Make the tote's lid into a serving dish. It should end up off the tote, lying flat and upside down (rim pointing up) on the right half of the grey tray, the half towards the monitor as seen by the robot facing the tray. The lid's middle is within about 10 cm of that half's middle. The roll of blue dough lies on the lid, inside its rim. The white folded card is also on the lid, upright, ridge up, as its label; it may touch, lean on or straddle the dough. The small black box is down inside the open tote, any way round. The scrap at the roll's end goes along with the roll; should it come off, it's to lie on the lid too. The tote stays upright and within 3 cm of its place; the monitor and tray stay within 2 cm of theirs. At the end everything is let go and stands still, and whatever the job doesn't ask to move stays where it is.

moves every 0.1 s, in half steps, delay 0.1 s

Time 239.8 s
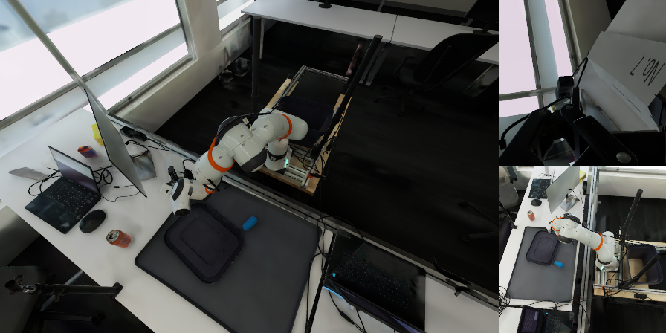C556 R382738406460530587513595473066e491632366

R494488501507498504500
R496492501506498501500
R498494500
hold
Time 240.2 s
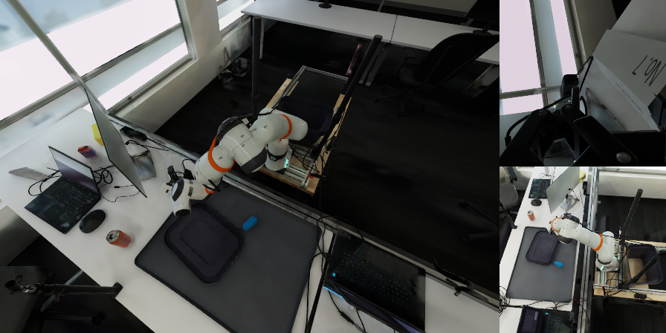C556 R381737406459527587512596475066e491633366

hold
hold
hold
R500502500500500500460
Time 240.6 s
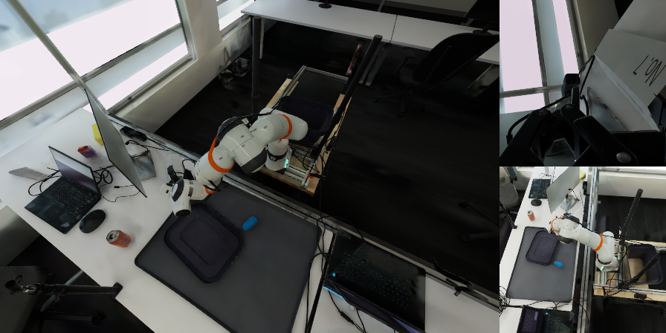C556 R381737406459527587512596476066e491633366

R500502500500500500460
R500502500500500500460
R500502500500500500460
R500500500500500500460
